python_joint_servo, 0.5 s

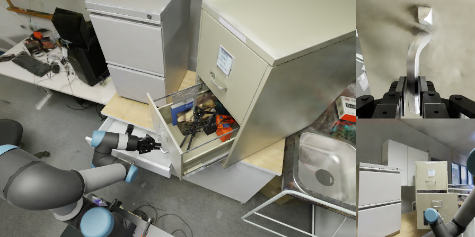R joints -181 -88 147 -196 -141 -64, 401 -62 226, 46 -78 -43, 36 -29 89, 12. Camera 24 -355 1105, 53 25 -81, 42 -91 -1
arm.servo_j([-3.155, -1.539, 2.558, -3.412, -2.454, -1.115])
arm.gripper.move(0.012)

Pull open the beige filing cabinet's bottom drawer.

arm.servo_j([-3.135, -1.561, 2.578, -3.393, -2.476, -1.097])
arm.gripper.move(0.032)
